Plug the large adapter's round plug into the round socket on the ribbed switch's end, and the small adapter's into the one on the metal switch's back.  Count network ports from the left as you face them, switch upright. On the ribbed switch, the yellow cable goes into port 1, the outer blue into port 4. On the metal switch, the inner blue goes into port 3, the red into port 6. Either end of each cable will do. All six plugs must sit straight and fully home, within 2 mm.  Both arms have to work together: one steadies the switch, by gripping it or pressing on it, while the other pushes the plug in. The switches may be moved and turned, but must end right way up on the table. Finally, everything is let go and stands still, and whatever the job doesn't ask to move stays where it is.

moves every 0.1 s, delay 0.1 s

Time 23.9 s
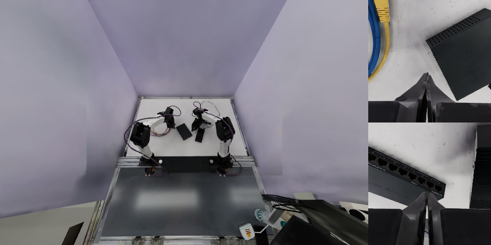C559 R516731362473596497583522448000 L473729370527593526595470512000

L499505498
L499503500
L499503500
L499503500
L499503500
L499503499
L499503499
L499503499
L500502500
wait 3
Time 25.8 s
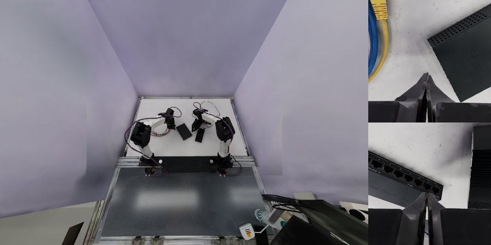C559 R517733361473596496583521448000 L473732368526593524595471510000

R500507503 L503511497500501500500
R500504505 L503509499
R500505504 L503509498
R501507502 L503511496
R501507502502500501500 L503511496499501500500
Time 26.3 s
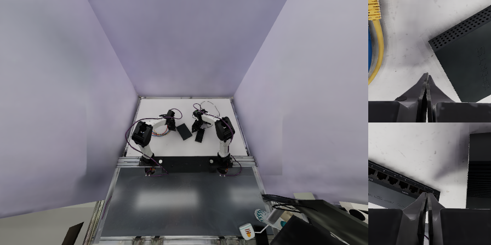C559 R517736360473596496583521448000 L474736367526594523595471509000

R501507502 L503510497
R501504503 L502508498
R500501504 L502505498
R499499505 L501503498
R500499504 L501502499
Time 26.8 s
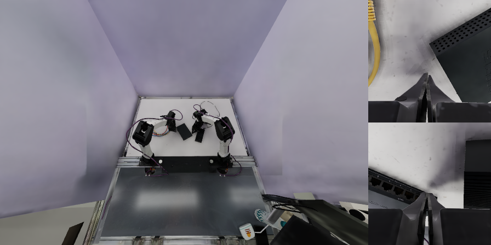C559 R518738360473596496583521448000 L475739366526594522595471508000

R500499503 L501502498
R501499503 L500502498
R501499503 L500502498
R501499502
R501499502
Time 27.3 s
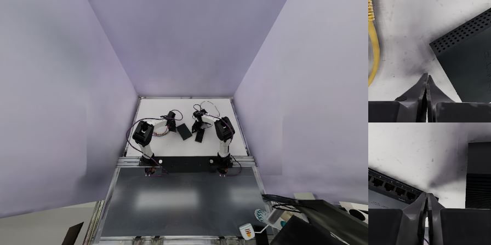C559 R518738360472596497582522448000 L475739366526594522595471508000

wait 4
R495498498500499500500 L505499504501500500500
R490498497501497500500 L510497507
R488496493501497500500 L515497514500501499500
R488495490502497500500 L519494521
R489494488502497500500 L518492525500501497500
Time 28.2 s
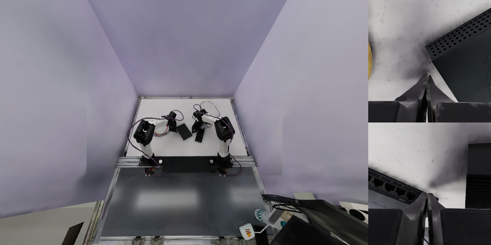C559 R517738360472596497583522449000 L477740367526594521596472507000

R492494488502497499500 L515493521499500497500
R494493489503499499500 L513493519498500497500
R493491490503499500500 L513493518498500496500
R492491488503499500500 L514492517498501495500
R491491489504499500500 L515492515498501495500
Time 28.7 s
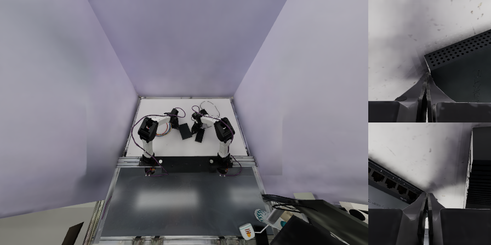C559 R517739357475597497585520452000 L482740374527594520595471508000

R490491489504499500500 L516492514497501495500
R489491490504499500500 L516493514497501495500
R485491488505499498500 L521493516497502495500
R482492486506498497500 L524492516496502494500
R475490484507497497500 L528492516496503494500
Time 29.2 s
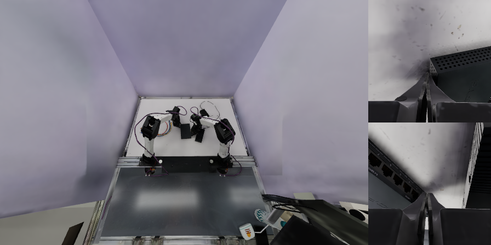C559 R515739353478598499587519455000 L486741380529594518595469508000

R471489483509496497500 L529492512496504494500
R468491484509496496500 L530493507496505496500
R467493486510496495500 L530493503496505496500
R469491494510498496500 L526493500496505497500
R473491501509500498500 L521493497497504497500
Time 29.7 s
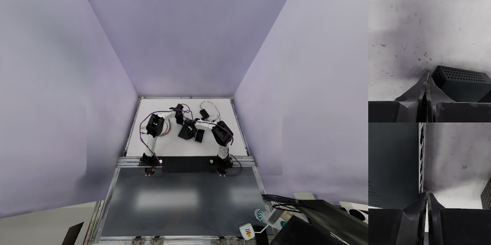C559 R506739344485599503593516466000 L495741386532593516594467505000

R482494505506502499500 L514493495497503498500
R491498506504503499500 L509493494497502498500
R498488502503503499500 L502480497497500498500
R502476498503502499500 L497467500496499498500
R511469506503501499500 L491462494498497498500
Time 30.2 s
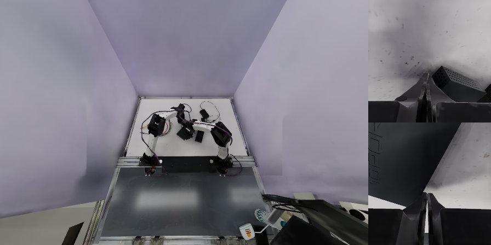C559 R502738344486599507593516468000 L497740386532594514594467504000

R519462516504499499500 L487461489500496497500
R518466518504499500500 L486469487500496497500
R522474527504498500500 L485469485502495496500
R524482529504496499500 L487471487504495496500
R524485532504495499500 L486476485504495496500
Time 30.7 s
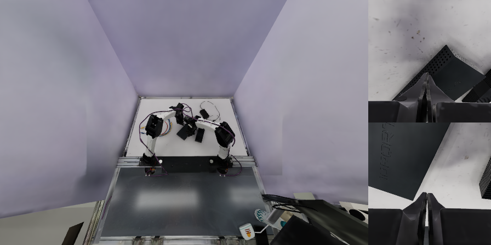C559 R508730349486599509593516468000 L494735381531594513594468508000

R517485540504494499500 L486476485506494495500
R508488543504493499500 L487476487508494495500
R501492542503493499500 L487477487509494495500
R492499537502493498500 L490476486510493495500
R484500533501494498500 L494477482511492495500
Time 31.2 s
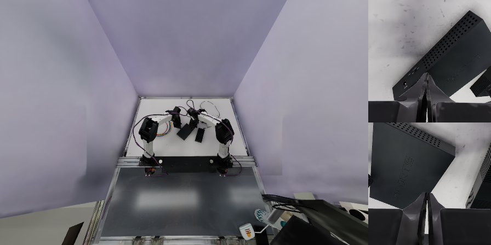C559 R513726366485598514594518472000 L488733371532594515593466512000

R480499528501494499500 L497479482510492496500
R478499525501496499500 L509481479511491495500
R479500521500496498500 L520484478511491495500
R478499519500497498500 L525488475511491495500
R477500518500497498500 L531488477510490495500
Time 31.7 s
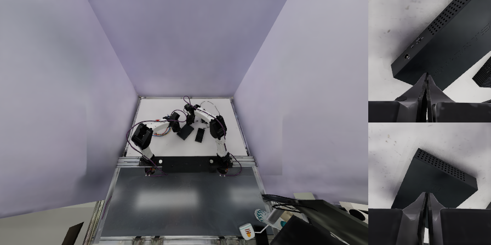C559 R505727379484597516595519477000 L488731359532592524592464517000

R479501513500497498500 L532488484510489495500
R481500510500497497500 L531487489510489495500
R486500504500497497500 L522488496509490496500
R489499502500497497500 L517487499508490496500
R491500500500498497500 L514486501507491496500
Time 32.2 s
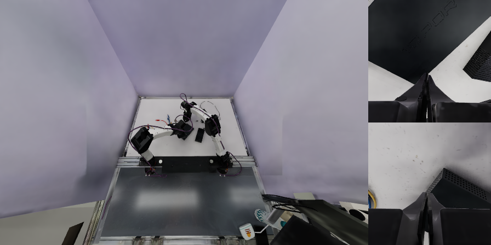C559 R499728386484597516596520479000 L499732348532590531590461519000

R491499502 L513487500507493496500
R491500502 L512488499506494496500
R492500500 L510489499506495497500
R492500499 L509488501505495497500
R493500499 L509488502505496497500
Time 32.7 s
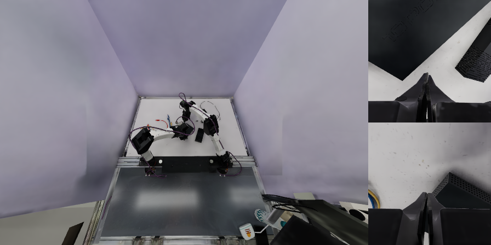C559 R497728388484597516596519479000 L503732345531588535588460523000

R492500499 L508489501505496497500
R492500499 L509489501505496497500
R493500498 L507490503505497498500
R494500497 L504490505504497498500
R496500495 L501490507504497498500
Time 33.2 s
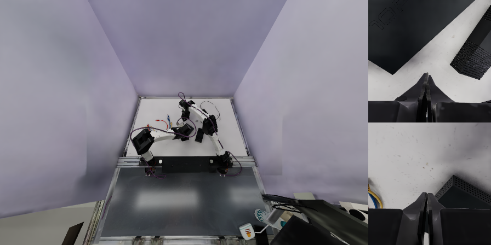C559 R496728389484597516596519480000 L506732343531587537588458524000

R496500496 L501491507504498498500
R495499496 L501491507504498498500
R495499496 L501491506504499499500
R496500497 L501491505503499499500
R497500498 L501492504
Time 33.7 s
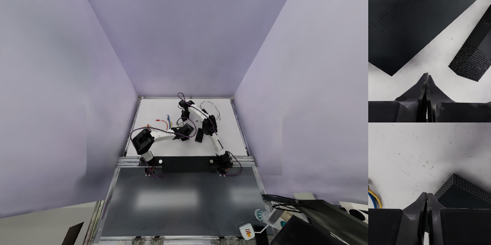C559 R495728388485598516596518481000 L506732344531587539587458525000

L501492503
L502493502
L501495501
L501497500
L501499501
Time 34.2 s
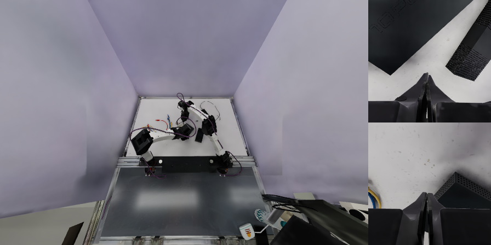C559 R494728388486598516597517481000 L506730345531586541587457525000

hold
R499507500500499500500 L502506499
R498513498 L504512498
R498518498 L504517497500501499500
R498517497 L503518497
R497513498 L500523495
R495509500502499501500 L499525495497501503500
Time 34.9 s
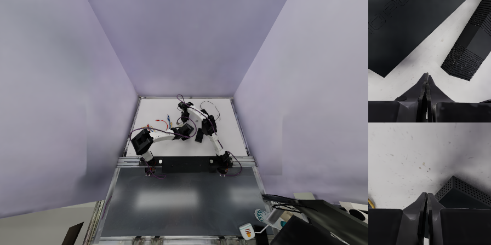C559 R495732387487598514597515481000 L508730345534584543585453523000

R495510499 L499527494497501503500
R495509498 L498528493497501503500
R495510498502498501500 L498527493497502503500
R495509498 L498527492497502503500
R495505499 L498524493497501503500
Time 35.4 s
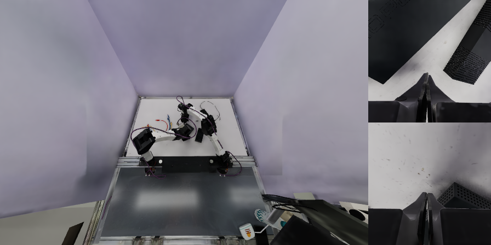C559 R495736386487598514597515482000 L509733345534584542585453523000

R496502499 L497522493497501503500
R496500500 L496519493497501503500
R497499499 L496518494497501503500
R497498499 L495519493497501503500
R497498499 L495519493497501503500
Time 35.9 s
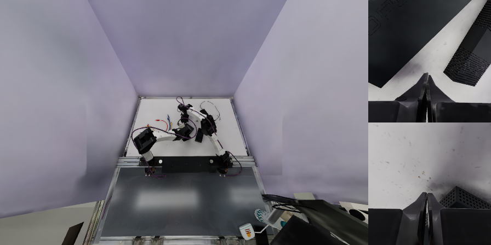C559 R494738386487598515597516482000 L509734345535584542585453522000

R498498499 L495517493497501503500
R499496500 L497510495
R499494501 L501502498
R499492502 L502499499
R500492501
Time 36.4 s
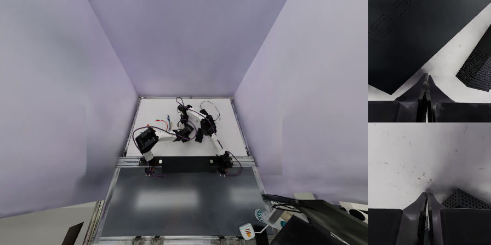C559 R494739386487598515597516483000 L508739344532586540587456523000

R500492501
R500493501
R500496501
hold
hold
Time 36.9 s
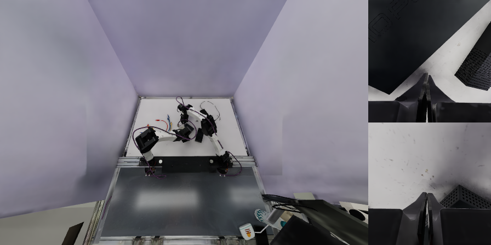C559 R493737386486598516597517483000 L508739344533586540587456523000

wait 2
R504498497 L496498504500498500500
R508494494499501499500 L492496507501497500500
R513495493498502499500 L486495509503500502500
R516494495497503500500 L481494510505503504500
R519497499496505502500 L474492513509509507500
R521500501494507504500 L469490515512515510500
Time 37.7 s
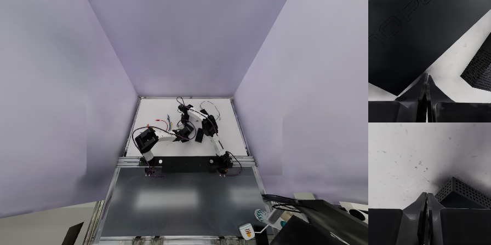C559 R495736384487598515597516483000 L506740344532586540588458521000

R523502503492508505500 L466491517513518513500
R523503502492509506500 L464493521513519515500
R522503499491508507500 L464494526512519516500
R520503494490508507500 L464496529511519516500
R519502493490508507500 L464498532509519516500
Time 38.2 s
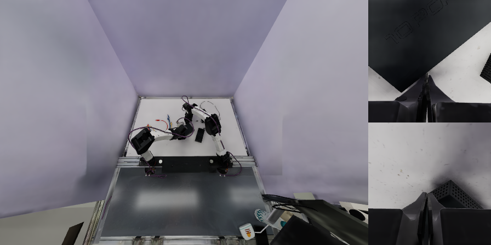C559 R503736386483598513595520474000 L497738349531585543594467498000

R518503491490508507500 L466499535507519516500
R520504487489508507500 L472498538506520514500
R520504486490508507500 L478496542506521512500
R521502484490508507500 L484495544506522510500
R520501483491508507500 L489494545506523509500
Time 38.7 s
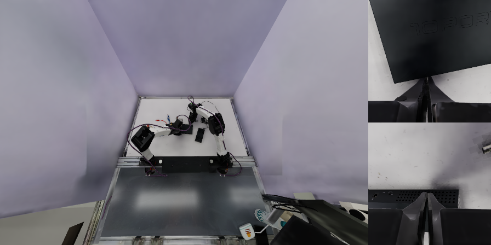C559 R512736385479598508591522465000 L486739360526587542596483476000

R518500482492508507500 L494494545507525508500
R517500482493508507500 L499494545507526507500
R511500484494507507500 L502494539506524505500
R506500487495506507500 L504494533506521504500
R500500492496504506500 L503494522504515502500
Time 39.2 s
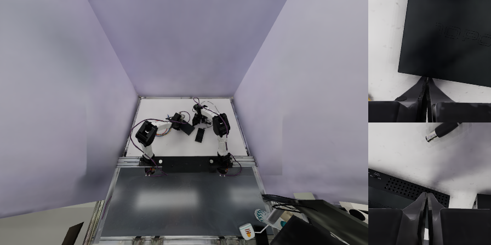C559 R520736380477597504588523457000 L484739374529587540587493452000

R497500494496504505500 L502494513503509501500
R500489500496505504500 L495495503501504500500
R505478504495506504500 L489497496
R509475508494512503526 L489496495503502498500
R511475512494517501526 L489495495505504496500
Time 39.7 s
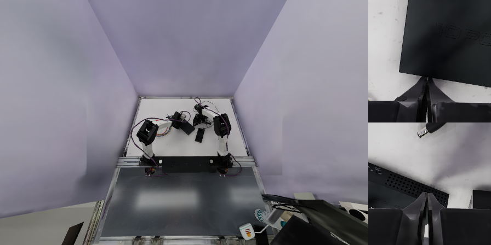C559 R521734380476597504586524455001 L484740376531587539582496444000

R513486512493522499523 L490494496507505496500
R513495509492525497500 L493492499508506495500
R513501510492527496500 L495491500509506494500
R514506512492529495500 L497490501510507493500
R515508515492530494500 L498489502511507492500
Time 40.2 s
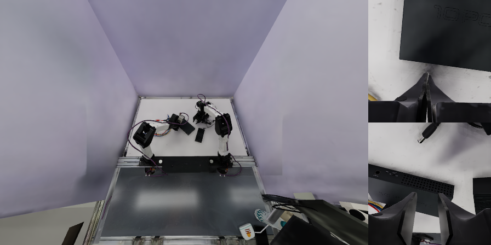C559 R524728384478597507575521437026 L482739373537582544579497439000

R516511516491531494500 L499488503512508492500
R516515515490531493500 L500487503512508492500
R517520513489531493500 L500486504513508491500
R515520508490523494500 L501486505510506493500
R515519506490522495500 L501485506510506493500
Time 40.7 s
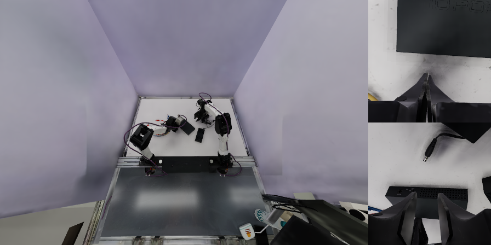C559 R527727391486598510553517417026 L481739372546574548574498432000

R514517506491521495500 L502484506510505493500
R513516507491520495500 L502484506511505493500
R512517505492516496500 L501484506509504494500
R512518503492515496500 L502484508507503495500
R513518502491516496500 L502484509506502495500
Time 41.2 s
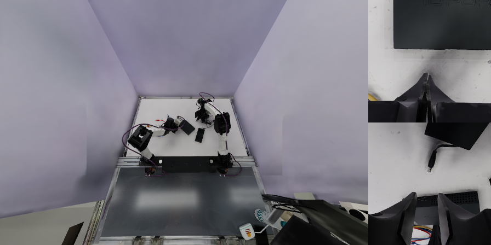C559 R529728395491599510538513408026 L481739371552569550570500429000

R513518504491517495500 L502485509505501496500
R513518505491517495500 L502485508505501496500
R512518502492514496500 L501487507504501497500
R511517498492510497500 L501490505503501498500
R510516496493507497500 L501495502
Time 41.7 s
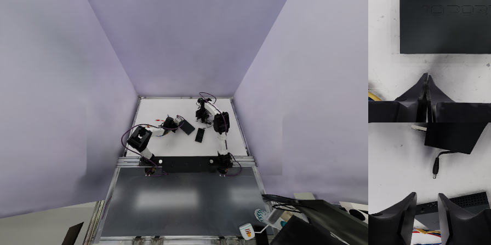C559 R530729397495599509526510404026 L481735373554566552569500428000

R508516496493506498500
R508516497493505498500
R507516496493505498500
R507515497494504498500
R505510497496502499500
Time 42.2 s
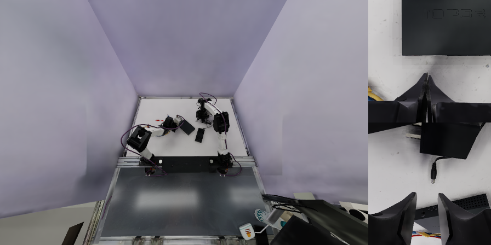C559 R531731397496600505522506403026 L481735373555565553569500427000

R502503498
hold
R499498500
R499498500
R499498500
R499498500
R499498500
R499498500
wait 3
R500506500500500500494 L502503502
R501512500500500500494 L504505504
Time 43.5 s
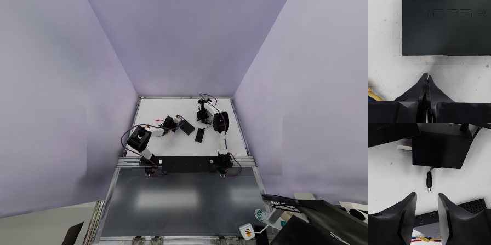C559 R533733396497600502520503402025 L481735373555565553569500427000

R502516500500500500495 L505506505
R502516500 L504507506
R502515501 L505509505
R502514502 L506508506
R502516502 L507508507
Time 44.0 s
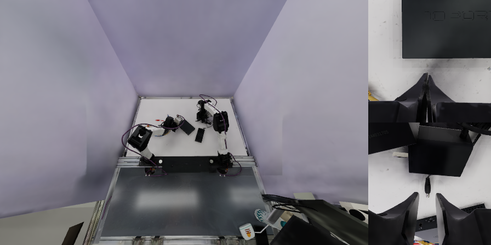C559 R533736396497600502520503402020 L482736374555565552569500427000

R502515501 L507507508
R502512502 L507506508
R502511501 L508505509
R502509501 L507504509
R502509500 L505504507
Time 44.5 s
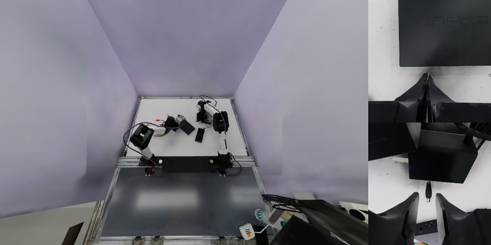C559 R533738396497600503520504402020 L484737375555565551568500427000

R502509500 L503504505
R502509499 L502504504
R502508499 L502504504
R501507499 L502504504
R501504499 L501504503
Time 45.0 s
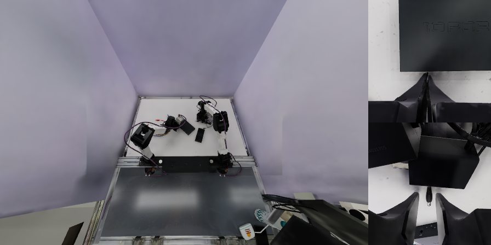C559 R533739397497600503520503402020 L485737376555565552568500427000

L501502502
hold
hold
hold
hold
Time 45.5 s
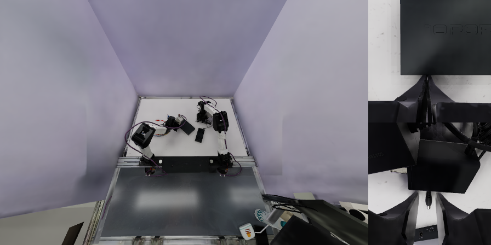C559 R533740396497600502520503402020 L485738377555565553569501428000

hold
R499500499
R498500499
R497500499
R496501499
R496501499
R497501499
R497501499
R497501499
R498501499
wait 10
R499500499500500500480
R499501499500500500480
R499500501501500500488
R498500503502500500494
